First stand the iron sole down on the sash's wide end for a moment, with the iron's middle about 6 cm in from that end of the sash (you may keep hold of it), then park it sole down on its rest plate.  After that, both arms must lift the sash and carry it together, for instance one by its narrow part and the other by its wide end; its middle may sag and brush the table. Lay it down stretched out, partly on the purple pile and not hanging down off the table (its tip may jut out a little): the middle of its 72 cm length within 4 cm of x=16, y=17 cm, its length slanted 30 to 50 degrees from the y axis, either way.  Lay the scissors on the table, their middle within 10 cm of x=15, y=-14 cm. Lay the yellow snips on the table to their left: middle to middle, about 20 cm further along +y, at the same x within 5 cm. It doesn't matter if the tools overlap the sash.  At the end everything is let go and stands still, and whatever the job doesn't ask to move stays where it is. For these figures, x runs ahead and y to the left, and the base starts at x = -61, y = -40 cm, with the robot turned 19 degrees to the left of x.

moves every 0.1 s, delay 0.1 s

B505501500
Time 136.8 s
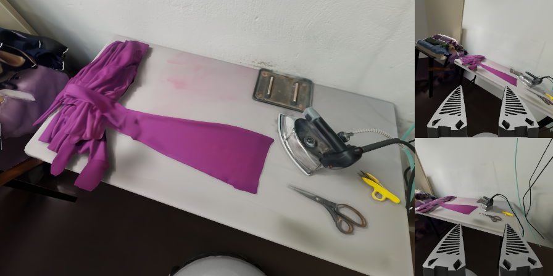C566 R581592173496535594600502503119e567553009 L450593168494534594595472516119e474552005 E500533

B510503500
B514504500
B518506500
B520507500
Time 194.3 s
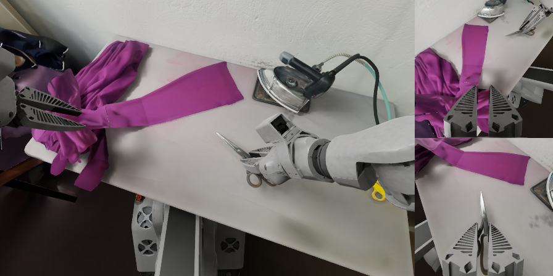C566 R528627287473592527576503565030e607544212 L420602303539590520545501411035e355514212 E500533

R481492530505499501490
R491501517503500501490
R497510508
R498514503
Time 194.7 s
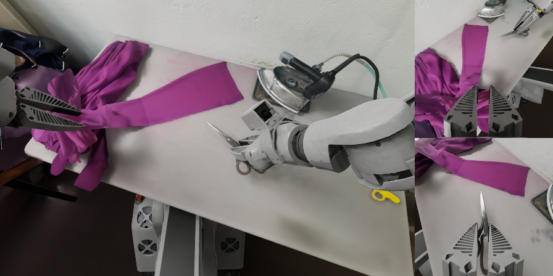C566 R523627295472591532575500566030e602553219 L420602303539590520545501411035e355514212 E500533

R498515502
R498515502e499502500
R497515502e500501500
R499510507
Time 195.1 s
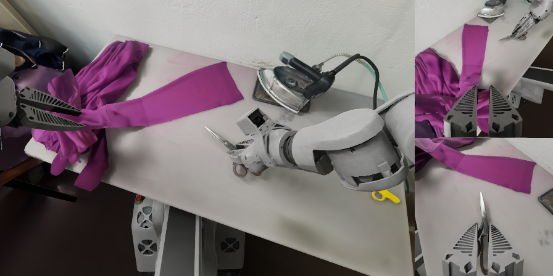C566 R521633294472591530575501566030e601556218 L420602303539590520545501411035e355514212 E500533

R500510507
R499511504
R499511501
R500508501
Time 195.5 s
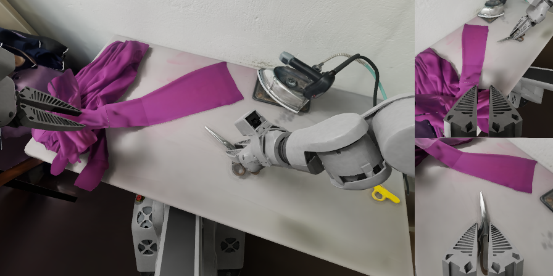C566 R521636295472591531575500566030e601557218 L420602303539590520545501411035e355514212 E500533

R500506501
R500504502
R500503502e502496501
R500502502500501500522e502495501
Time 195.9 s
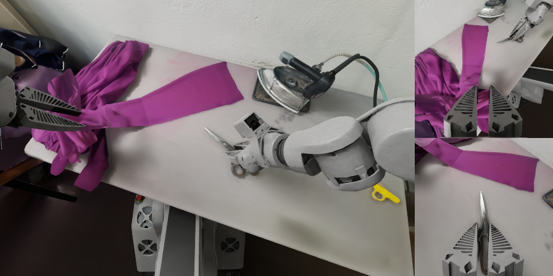C566 R521638294472591530575501566030e601557218 L420602303539590520545501411035e355514212 E500533

R502499504501501500522
R502499504501500500521
R501500503
R501500502
